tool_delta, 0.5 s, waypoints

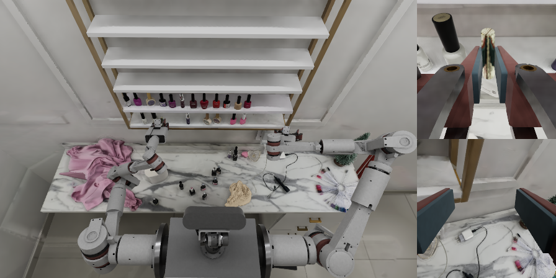R 398 893 640, 49 49 72, 87 -30 -39, 59. L -218 891 690, -1 50 87, 100 0 1, 11. Camera 1359, 1 83 55, 100 -1 0

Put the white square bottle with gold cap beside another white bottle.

R500500500500500500501 L517503527500500501489
